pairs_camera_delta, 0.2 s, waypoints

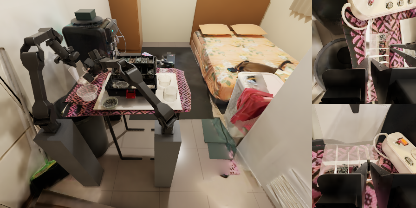R -469 -227 1059, -68 8 73, 40 -79 46, 4. L -575 -267 1027, 32 58 75, 93 -3 -37, 1. Camera 628, 0 -71 -70

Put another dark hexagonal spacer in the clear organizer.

R: position x=-1 y=+4 z=+11 rotation rx=+0.2 ry=-0.1 rz=+0.0 grip=-4 | L: position x=+1 y=+0 z=-1 rotation rx=+0.1 ry=-0.5 rz=+0.3 grip=-1
